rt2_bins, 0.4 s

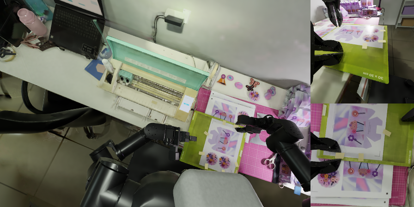R 451 -292 26, 0 18 -98, 99 16 3, 20. L 281 -75 20, 17 -69 -70, -16 68 -71, 0. Camera 167 146 1051, 22 8 -97, 36 -93 0

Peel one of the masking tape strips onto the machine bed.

0 127 128 138 128 128 128 213 128 129 125 128 128 128 255
